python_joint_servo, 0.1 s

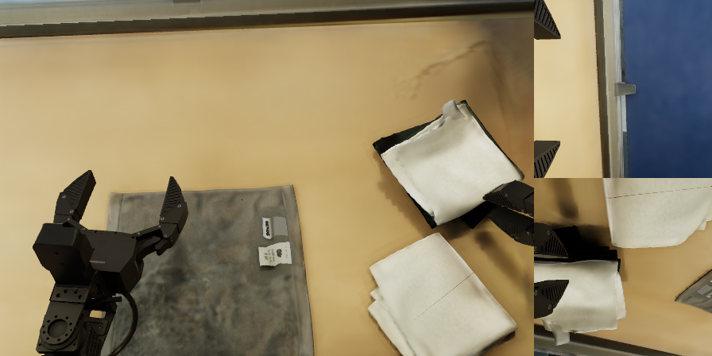R joints 6 -107 33 -135 5 14 4, 408 -275 102, 61 35 -71, 62 35 70, 27. L joints 23 11 8 -134 12 31 -7, 479 230 132, 95 -15 -26, -15 -99 2, 108. Camera 153 67 790, 42 -3 -91, -6 -100 0
right.servo_j([0.106, -1.867, 0.581, -2.360, 0.092, 0.240, 0.061])
right.gripper.move(0.027)
left.servo_j([0.403, 0.186, 0.136, -2.340, 0.204, 0.533, -0.130])
left.gripper.move(0.108)

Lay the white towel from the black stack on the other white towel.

right.servo_j([0.144, -1.789, 0.535, -2.324, 0.139, 0.249, 0.106])
